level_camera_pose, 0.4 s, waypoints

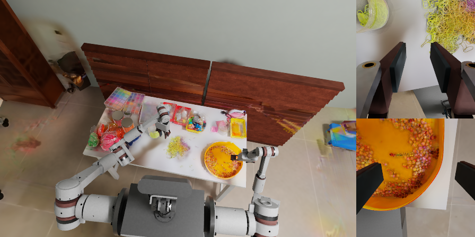R 415 1196 463, 1 97 23, 99 2 -12, 78. L -67 1180 625, 1 100 1, 90 0 -43, 29. Camera 1333, 2 84 54, 100 -3 0
R604799366501597523599502488078 L483795406501600501590500457029

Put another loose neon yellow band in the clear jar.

L505811378501600500579499438030
